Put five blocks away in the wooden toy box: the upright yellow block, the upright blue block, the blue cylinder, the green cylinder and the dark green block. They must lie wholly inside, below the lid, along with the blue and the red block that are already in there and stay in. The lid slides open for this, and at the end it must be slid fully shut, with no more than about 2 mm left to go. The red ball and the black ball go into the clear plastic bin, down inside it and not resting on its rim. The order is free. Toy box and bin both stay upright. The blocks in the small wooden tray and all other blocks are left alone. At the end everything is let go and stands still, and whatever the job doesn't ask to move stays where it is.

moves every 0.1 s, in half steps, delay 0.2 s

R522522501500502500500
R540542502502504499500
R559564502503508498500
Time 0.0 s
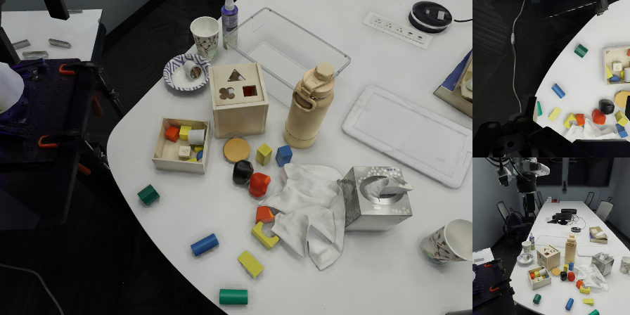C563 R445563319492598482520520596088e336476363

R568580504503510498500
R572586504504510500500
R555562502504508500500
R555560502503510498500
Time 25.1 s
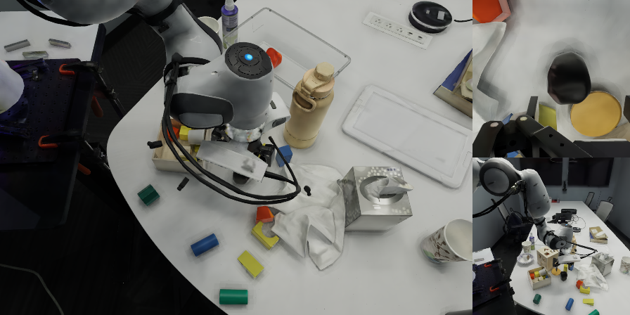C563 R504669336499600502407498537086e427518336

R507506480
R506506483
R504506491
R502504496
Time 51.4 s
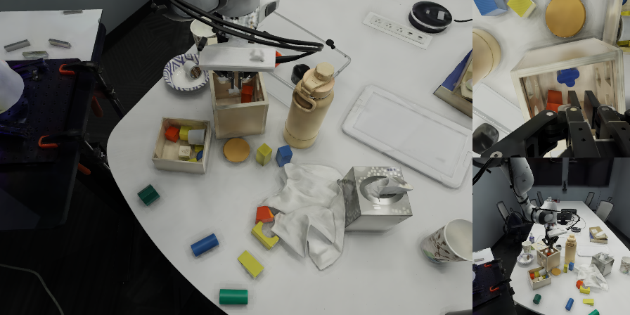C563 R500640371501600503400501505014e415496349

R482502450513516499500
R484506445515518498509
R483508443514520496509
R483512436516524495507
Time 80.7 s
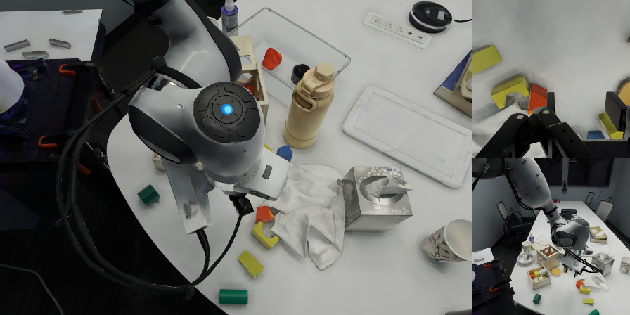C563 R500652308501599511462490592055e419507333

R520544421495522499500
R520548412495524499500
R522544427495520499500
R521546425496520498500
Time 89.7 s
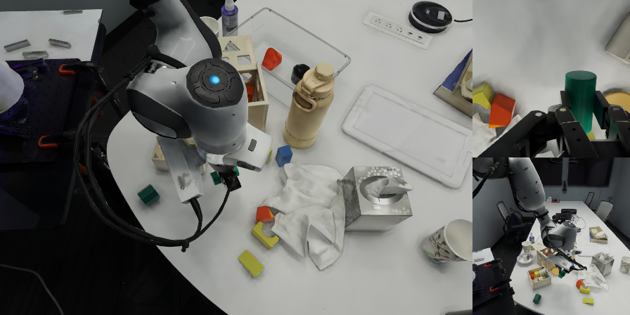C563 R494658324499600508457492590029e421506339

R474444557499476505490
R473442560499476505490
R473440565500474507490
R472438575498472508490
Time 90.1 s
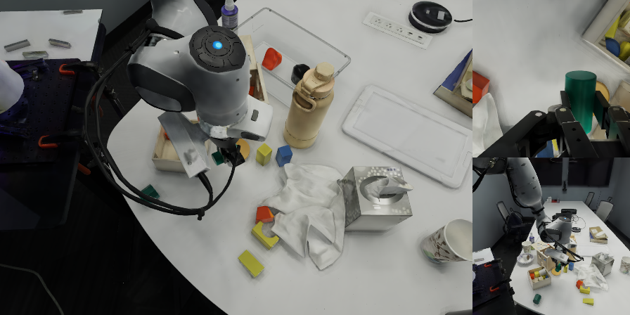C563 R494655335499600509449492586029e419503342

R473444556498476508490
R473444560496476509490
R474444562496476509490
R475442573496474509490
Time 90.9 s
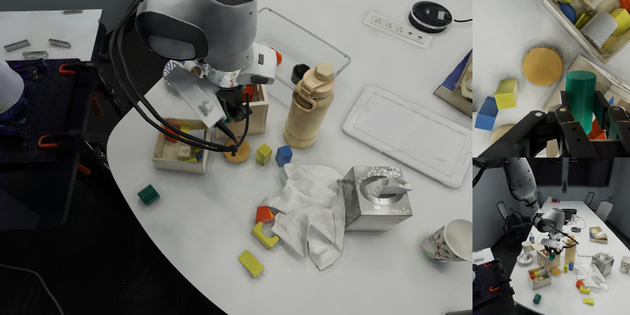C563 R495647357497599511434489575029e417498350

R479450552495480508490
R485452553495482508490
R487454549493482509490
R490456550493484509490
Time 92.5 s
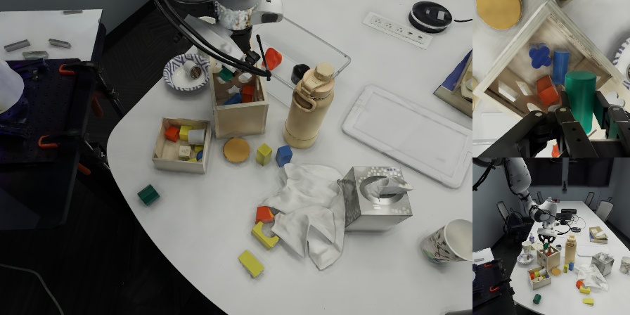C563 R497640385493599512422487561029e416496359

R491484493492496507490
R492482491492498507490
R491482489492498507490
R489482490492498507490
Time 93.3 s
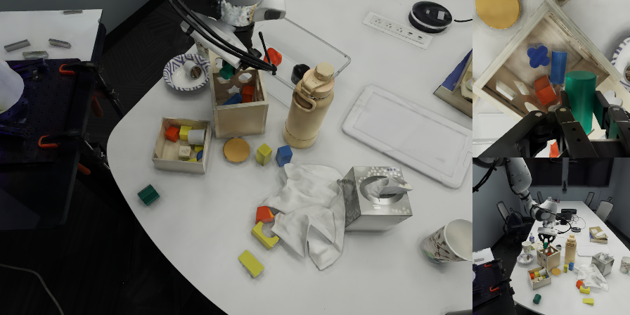C563 R497640386491599510421486560029e417497359

R493494492
R492498495
R494500497
R493502500
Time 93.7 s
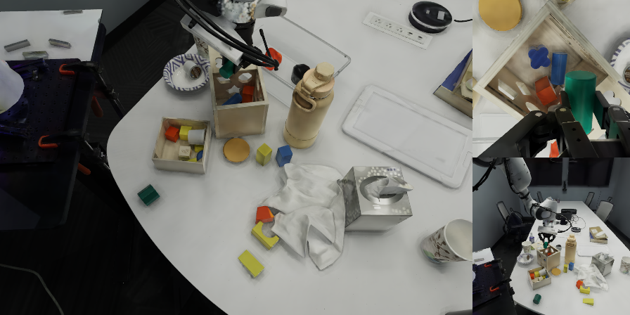C563 R497638385490599509421487560029e416496360

R496502500
hold
hold
R503500501
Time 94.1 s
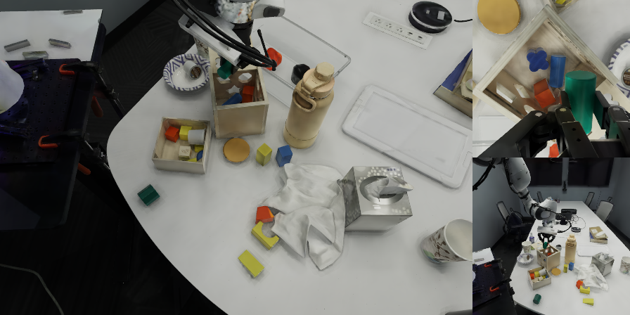C563 R495639385490599509421486560029e416495360

R505500501
R505502501
R505502501
R503502501
R503502501
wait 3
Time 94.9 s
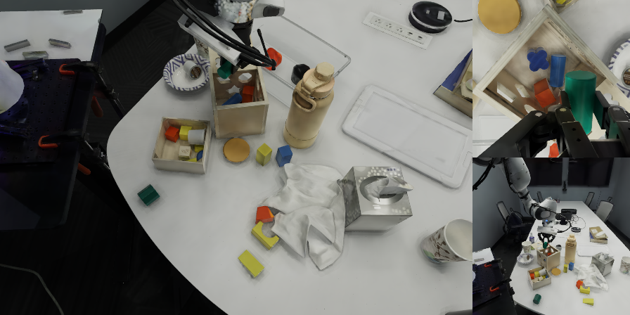C563 R496638385490599509421487560029e415495360

hold
R507520508510508513490
R513538513518516522490
R513564518526522531490
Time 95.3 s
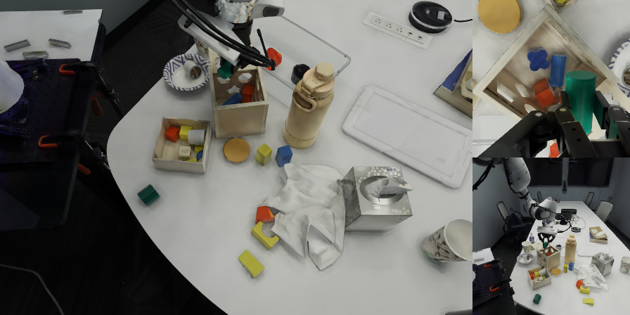C563 R496639385490599509421487560029e416496360

R516584519529524534490
R516598519525516527490
R516596519520508518490
R513584522516502511490
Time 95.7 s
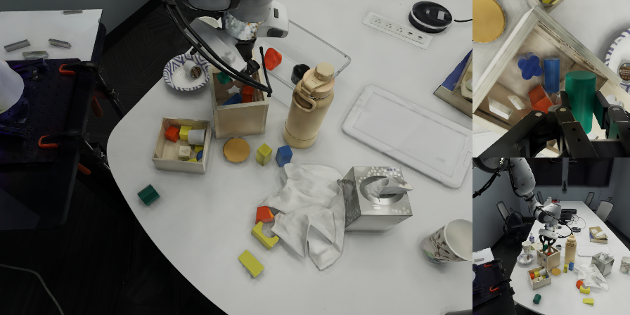C563 R495646385481597517430475567029e421502358

R511566523513500506490
R515550521512500505490
R516540519510500501490
R516534516510500501490
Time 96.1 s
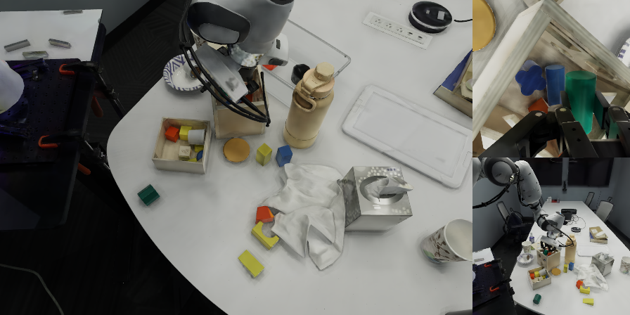C563 R495658385476595521433468567029e428511355

R515530514507500500490
R515528514507500500490
R514526512507500500490
R507522512507498500490
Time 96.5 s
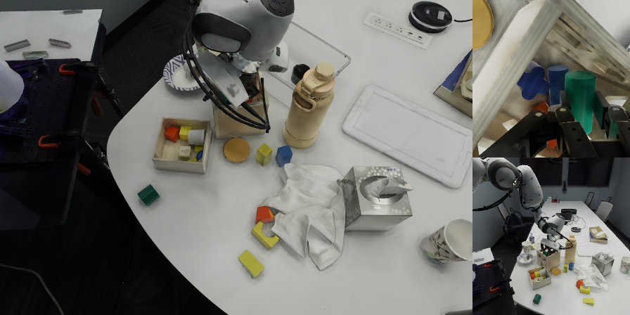C563 R495662386476595522433467567029e430515355

R501516509507498500490
R501512509507498500490
R502508508506500499490
R502508508506500499514
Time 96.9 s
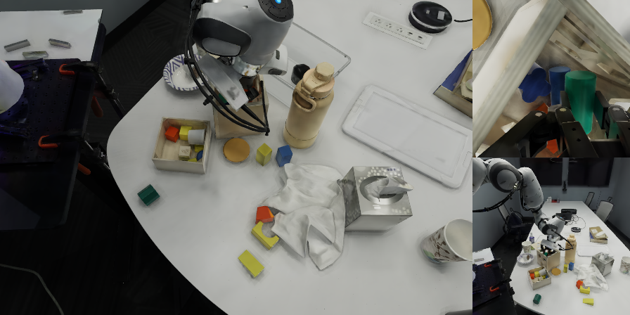C563 R495664386476594523433467567029e431516355

R502508508507500500509
R501506509505500501509
R501506509505500501500
R501506509505500501500
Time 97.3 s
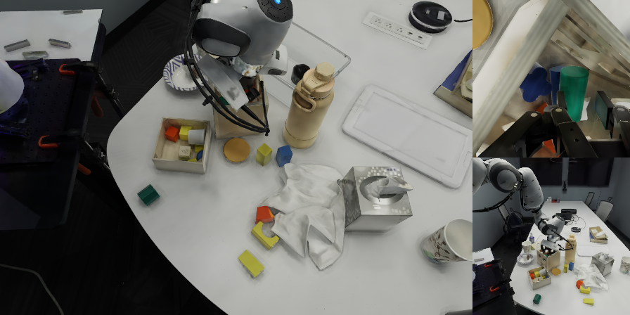C563 R496665386476595523433467567037e431516355

R502504508
R504502507
R506500503
R506500503
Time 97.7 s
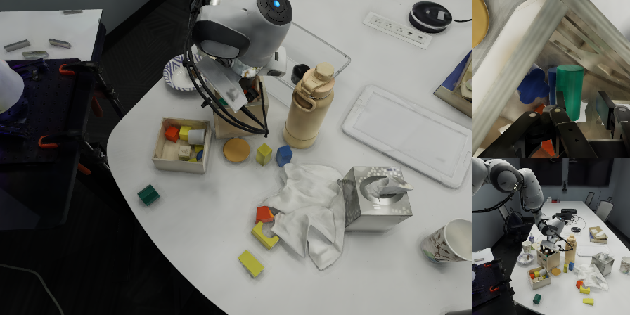C563 R495665387476594524433466566038e431517354

hold
hold
hold
hold
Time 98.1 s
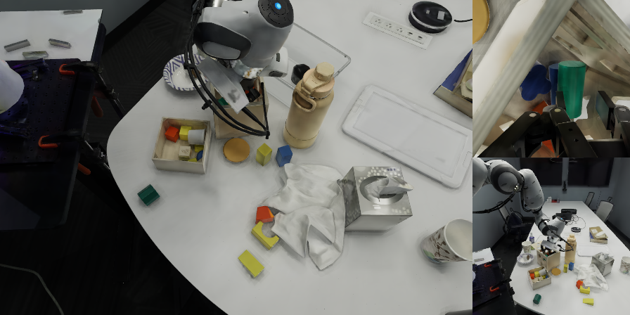C563 R496666387476594525433466566038e432518354

R497498499
R497498499
R497498499
R497498499
R497498499
R497498499
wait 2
R490484494
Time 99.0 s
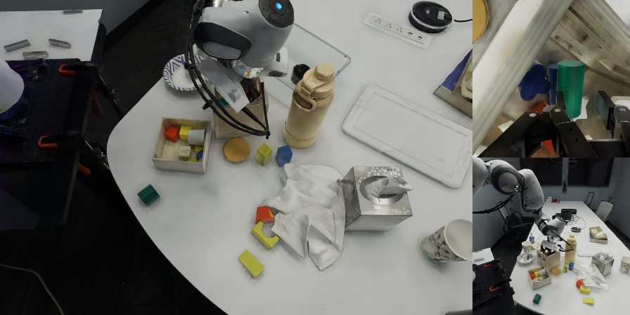C563 R496666387476594525433465566038e432518354

R483470491
R483444487
R484422484
R488392472500504496500
R490370464499506491500
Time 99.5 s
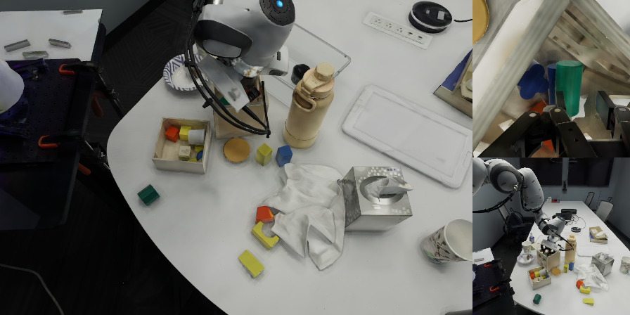C563 R496663387476594525433465566038e431516353

R505386446499510487505
R516410433500514484505
R525436427499516482500
R517466446499512487500
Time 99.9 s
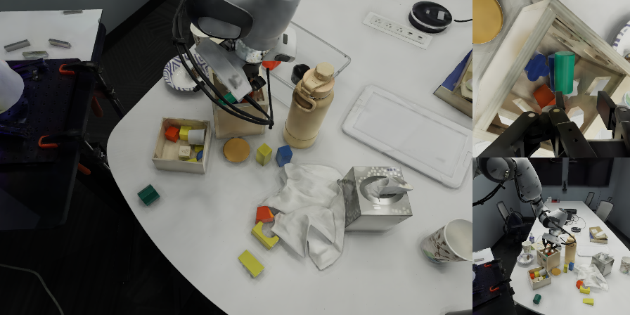C563 R499648382481595526435468569041e425507352

R524488442499514482505
R533502438498516478505
R541508427498518473500
R546516420497520472506
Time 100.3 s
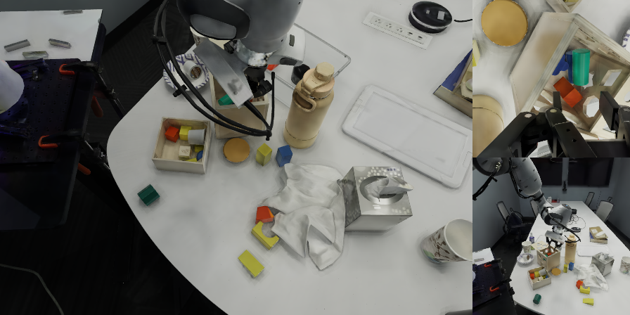C563 R504642373489596527438472573046e421503349

R548524416494520471506
R550532419494520471500
R553544425494520471500
R555552428494520471500
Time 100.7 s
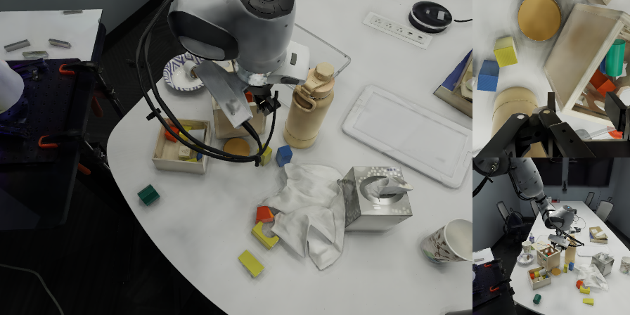C563 R512643361503596527443480579054e421504344

R556556430493520472500
R559564439494518474500
R559566451493514476500
R558564461494512478500
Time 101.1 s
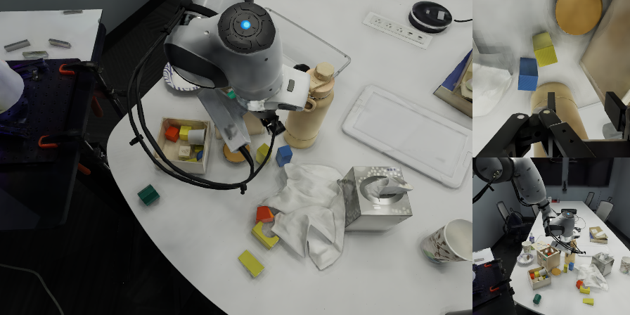C563 R518649351518596524449488585054e423509340

R553556468493510481500
R541540476495508484500
R534534482495506487500
R527530486496504489500
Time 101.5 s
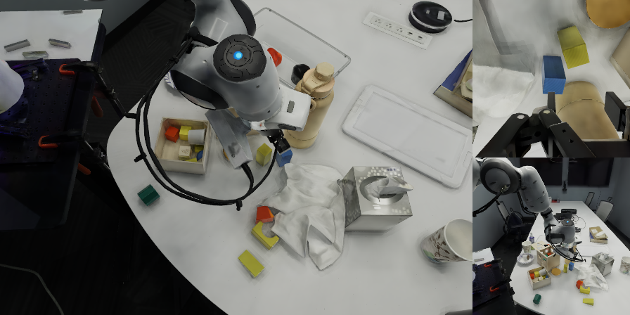C563 R525658346527594521454493589054e427517337

R524528490494504490500
R521526492494502490500
R520524495494502490500
R519524496494502490500
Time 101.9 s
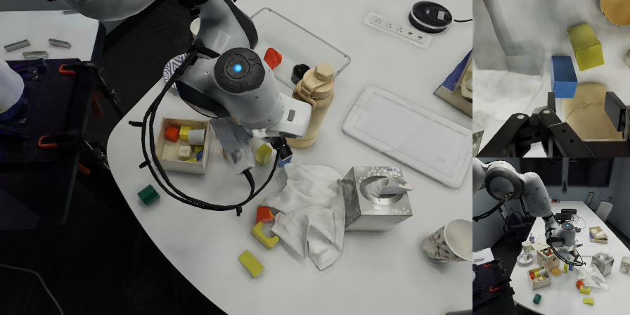C563 R527662345529593520456495590054e429521336

R519522496495502491500
R519522496495502491500
R516516495495502491500
R514510496495502491500
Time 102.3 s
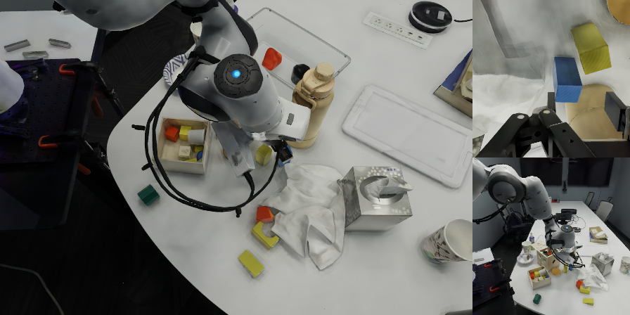C563 R528665345531593519457496590054e430524336

R512506497494500494500
R511504498494500494500
R510502497494500494500
R509502495494500494500
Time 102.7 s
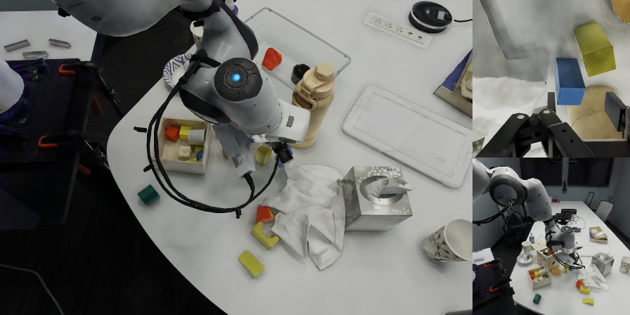C563 R529666345532593519457496590054e431526336

R506504494495500496500
R501504495
R501504497
hold
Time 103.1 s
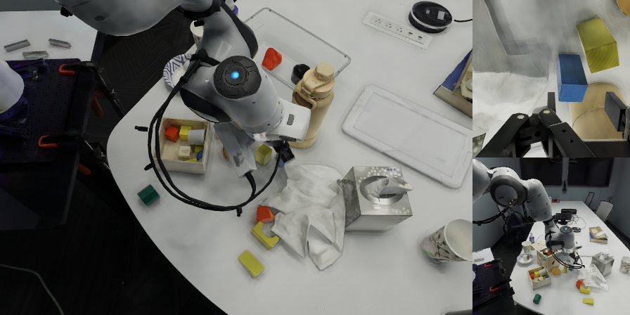C563 R530666345534592518457499590054e431526337

hold
hold
hold
R512510500500506500500
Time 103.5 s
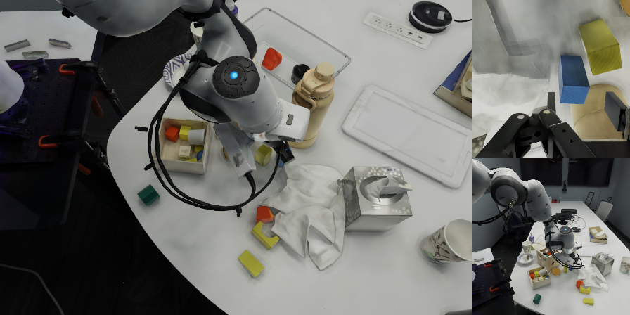C563 R530667344534592517457500590054e432527337

R522522501500512500500
R523530503500512500500
R522534506502510499500
R517530506502508499500
R514526504503506501500
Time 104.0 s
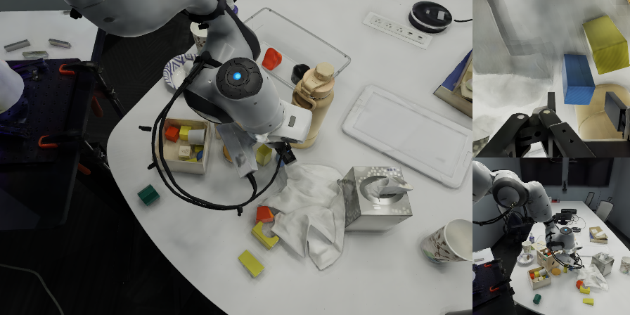C563 R532669344535592515459500591054e433529339

R507518500503506501500
R503514501
R498508501
R497504502
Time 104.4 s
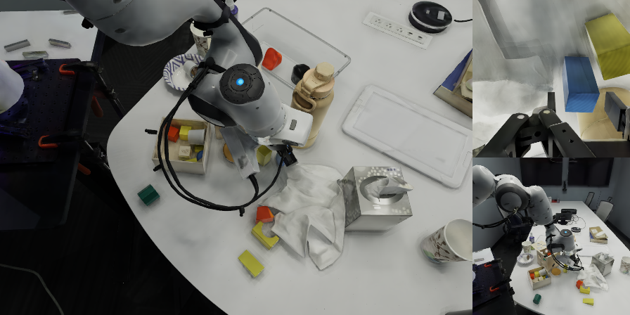C563 R534672345535592515460500592054e434532340

R497502502
hold
R497500502501504502460
R497500502501504502460
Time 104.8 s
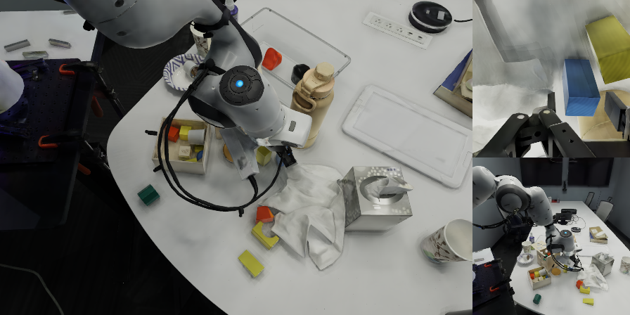C563 R533673345535592515460500592054e435533339

R497500502501504502460
R497500502501504502460
R497500502500502500470
R497500502500500500471
